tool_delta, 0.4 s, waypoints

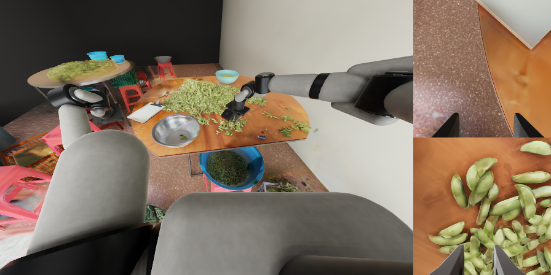R 148 388 502, -4 100 6, -74 -7 67, 20. L -429 340 457, -21 77 60, 94 -1 34, 37. Base. Camera 468, 0 72 70, 100 0 0

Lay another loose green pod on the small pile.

R521490500505503484501 L500500500500500500501
